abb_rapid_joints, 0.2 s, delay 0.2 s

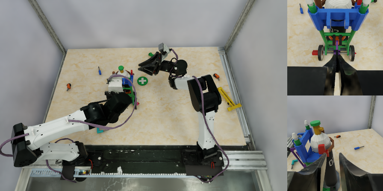R joints 20 121 71 83 -63 37, 414 -1 241, 8 96 26, 99 -5 -13, 24. L joints -62 68 56 -29 -53 -35, 255 100 219, 91 -2 -41, -2 -100 0, 5. Camera -158 -46 946, 49 4 -87, 1 -100 -4
T_ROB_R: MoveAbsJ [19.6,121.4,70.9,83.4,-63.1,36.7], vmax, fine, tool0;
T_ROB_R: g_MoveTo 23.5;
T_ROB_L: MoveAbsJ [-62.0,68.2,55.7,-29.4,-53.1,-35.3], vmax, fine, tool0;
T_ROB_L: g_MoveTo 4.9;

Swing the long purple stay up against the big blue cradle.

T_ROB_R: g_MoveTo 22.2;
T_ROB_L: MoveAbsJ [-58.2,71.1,60.6,-33.2,-47.8,-34.8], vmax, fine, tool0;
T_ROB_L: g_MoveTo 0.4;
